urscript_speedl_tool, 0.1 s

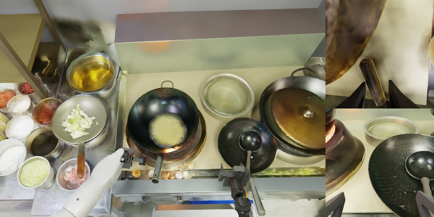R 294 1203 374, -1 35 94, 100 0 1, 89. L -220 1356 462, 0 97 25, -17 24 -95, 30. Camera 1372, -2 87 50, 100 2 0

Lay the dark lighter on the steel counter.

speedl(in_tool([0.000, 0.000, 0.000, 0.00, 0.00, 0.00]), a=5) # right
rq_move(2) # right
speedl(in_tool([-0.001, -0.009, 0.008, 0.02, 0.03, -0.05]), a=5) # left
rq_move(195) # left
